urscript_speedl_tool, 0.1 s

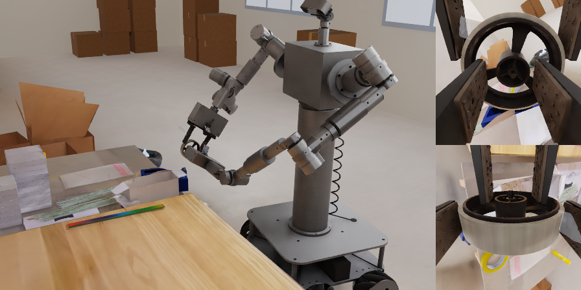R -101 670 1839, -51 82 -25, -74 -57 -36, 77. L -106 690 1811, -44 0 90, 74 57 36, 35. Camera 908, 0 34 94, 100 0 0

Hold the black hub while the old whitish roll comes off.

speedl(in_tool([0.000, 0.000, 0.000, 0.00, 0.00, 0.00]), a=5) # right
rq_move(40) # right
speedl(in_tool([0.003, 0.004, 0.015, 0.00, 0.00, 0.00]), a=5) # left
rq_move(145) # left
